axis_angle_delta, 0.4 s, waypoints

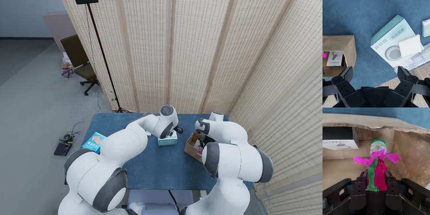R 393 -367 129, -39 10 -92, -56 -81 15, 28. L 500 -119 277, 26 -21 -94, 62 79 0, 85. Camera -53 -2 1121, 67 -3 -74, -2 -100 1

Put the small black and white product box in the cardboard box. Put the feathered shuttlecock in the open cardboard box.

right position: 0.8 0.0 -3.2; rotation: 0.82 -0.21 -0.53 1.9; gripper: 3.2
left position: 0.0 0.0 0.0; rotation: 0.91 -0.42 0.02 0.1
